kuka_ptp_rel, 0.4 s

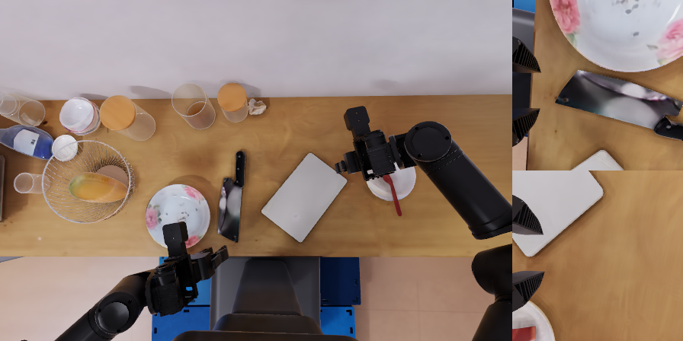R joints -53 -46 64 -82 -127 71 -61, 400 -241 77, -1 0 -100, 25 -97 0, 40. L joints 38 53 -14 -144 105 29 63, 146 139 87, 15 -29 -95, 19 -93 31, 40. Camera 295 7 917, 11 3 -99, 2 -100 -3

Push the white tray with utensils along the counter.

R: PTP_REL {A1 -1.56, A2 5.09, A3 1.21, A4 4.32, A5 0.69, A6 -0.15, A7 -0.45}
R: GRIP(45.6)
L: PTP_REL {A1 -15.54, A2 -10.84, A3 -14.31, A4 3.99, A5 1.30, A6 5.91, A7 16.46}
L: GRIP(45.0)
